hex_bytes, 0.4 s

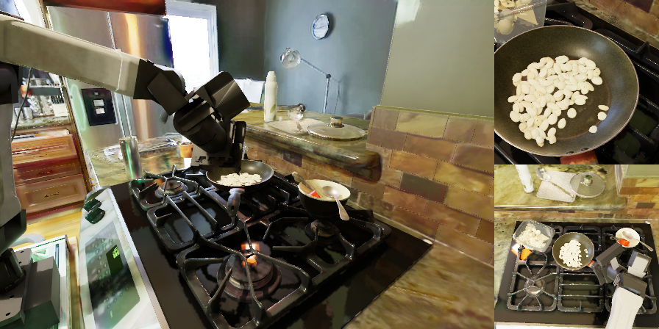R -51 214 524, 24 55 80, 96 -4 -27, 58. Camera 381, 0 36 93, 100 1 0

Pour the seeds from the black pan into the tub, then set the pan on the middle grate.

78C8B08458DF832768462
